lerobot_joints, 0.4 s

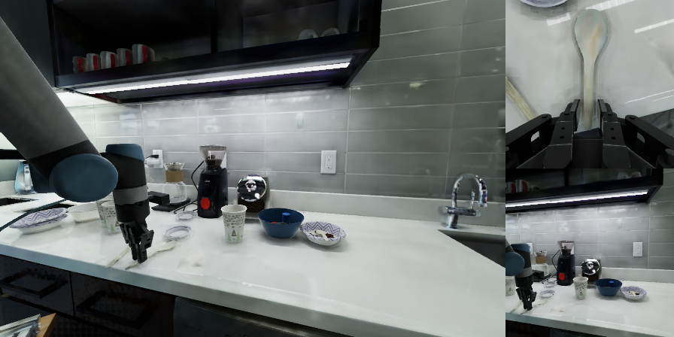R joints -160 -82 146 -157 -90 -8, 276 246 27, 5 2 -100, 47 -88 0, 22. Camera 307 -313 310, 52 85 -10, 85 -52 0
{"j1.pos": -159.8, "j2.pos": -82.2, "j3.pos": 146.0, "j4.pos": -156.9, "j5.pos": -89.8, "j6.pos": -8.1, "grip.pos": 26}

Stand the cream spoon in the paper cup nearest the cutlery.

{"j1.pos": -159.7, "j2.pos": -81.6, "j3.pos": 146.1, "j4.pos": -157.3, "j5.pos": -89.8, "j6.pos": -8.0, "grip.pos": 26}
